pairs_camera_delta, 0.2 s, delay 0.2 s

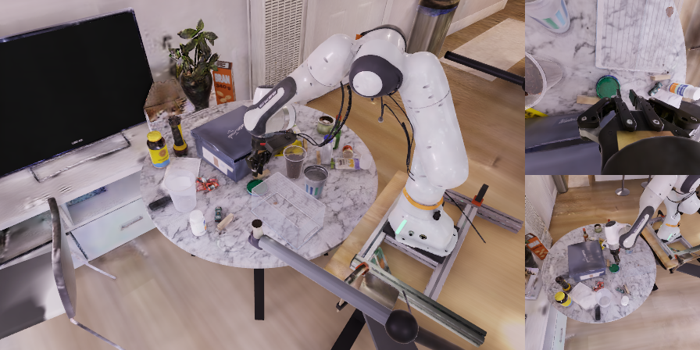R -19 -10 1370, -10 85 52, -66 33 -67, 26. Camera 1074, 0 -71 -70

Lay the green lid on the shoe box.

position x=-30 y=+16 z=+26 rotation rx=+8.7 ry=+18.6 rz=+8.9 grip=+1
